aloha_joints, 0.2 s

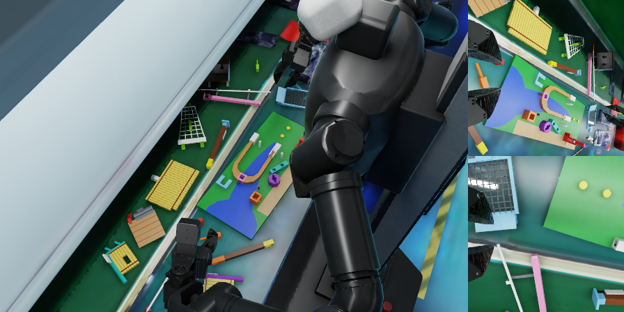R joints 33 -44 -9 -128 44 7 69, 294 -324 89, 26 14 -95, 94 18 29, 25. L joints 61 51 38 -113 27 -9 -65, 233 324 190, 25 -78 -57, -95 -31 0, 30. Camera -68 731 1265, 26 -50 -83, -89 -46 0
[1.073, 0.887, 0.668, -1.973, 0.466, -0.161, -1.130, 0.33, 0.580, -0.768, -0.156, -2.241, 0.774, 0.122, 1.213, 0.28]

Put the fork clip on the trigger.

[1.073, 0.887, 0.668, -1.973, 0.466, -0.161, -1.130, 0.32, 0.500, -0.802, -0.103, -2.189, 0.861, 0.110, 1.189, 0.27]
